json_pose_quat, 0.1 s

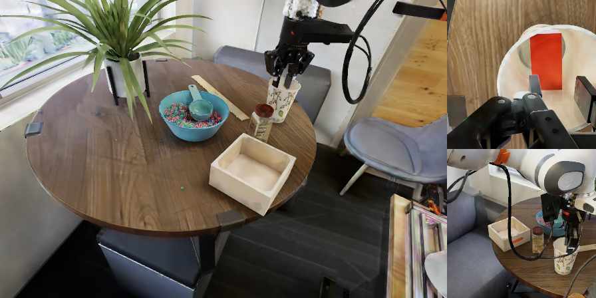R 579 -106 105, 0 0 -100, 64 77 0, 34. Camera 423 523 399, 33 -67 -66, -85 -51 10
{"arm": {"position": [0.579, -0.106, 0.105], "rotation": [0.000, 0.340, 0.940, 0.002], "gripper": 0.034}}

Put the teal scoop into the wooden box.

{"arm": {"position": [0.585, -0.095, 0.164], "rotation": [0.003, 0.341, 0.940, -0.003]}}
